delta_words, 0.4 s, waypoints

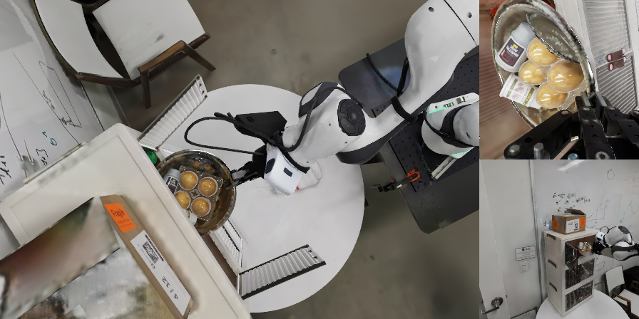R -26 916 -20, -64 68 -35, 67 72 16, 9. Camera 1602, -1 100 4, 100 1 0

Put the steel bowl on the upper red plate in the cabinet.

R left 57 up 1 near 15 tipnear 1 ccw 4 close 9
